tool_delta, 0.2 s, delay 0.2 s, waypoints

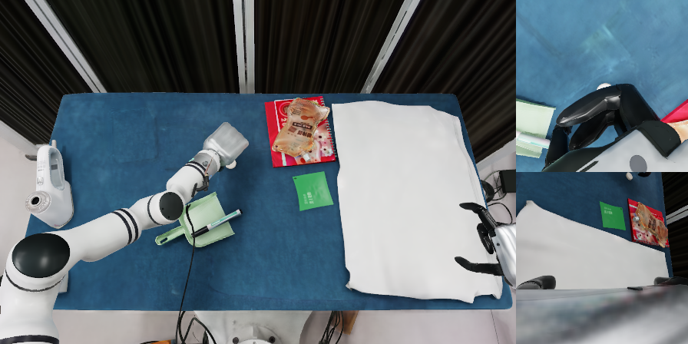R 401 651 136, -62 68 39, -4 -53 85, 100, tips -30 73 137, -36 156 139, -42 82 97, -58 80 89, -63 82 58. L -73 806 364, 0 100 0, 66 0 75, 48, tips 9 88 127, 23 126 146, 29 81 92, 42 78 76, 60 72 74. Camera 854, 0 93 38, 100 0 0

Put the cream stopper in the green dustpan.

L503503507501500502507t500501499i500499500
